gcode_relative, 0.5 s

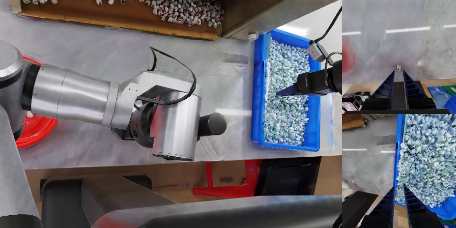R 293 -417 108, -1 24 -97, 4 -97 -24, 25. L 180 18 42, 1 0 -100, -5 -100 0, 25. Camera 155 200 715, 10 -40 -91, -1 -92 40

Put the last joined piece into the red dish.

T1 G91 G1 X1.1 Y69.4 Z0.7 A7.6 B0.8 C0.0 S25.7
T2 G91 G1 X-1.3 Y-1.3 Z-22.7 A-0.1 B0.2 C0.5 S25.5
